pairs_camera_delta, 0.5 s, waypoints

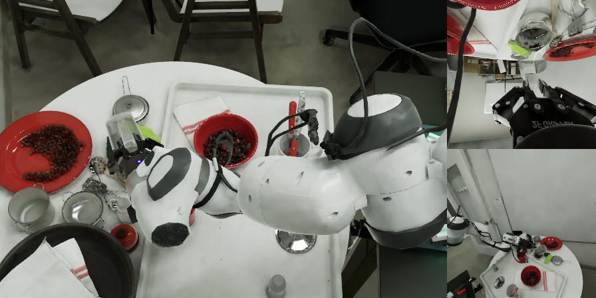R -219 -20 1172, -36 -52 77, -92 33 -21, 27. Camera 1132, 0 -54 -84

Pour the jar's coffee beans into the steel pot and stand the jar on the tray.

position x=+38 y=+2 z=-64 rotation rx=-19.4 ry=+10.9 rz=+5.6 grip=-26
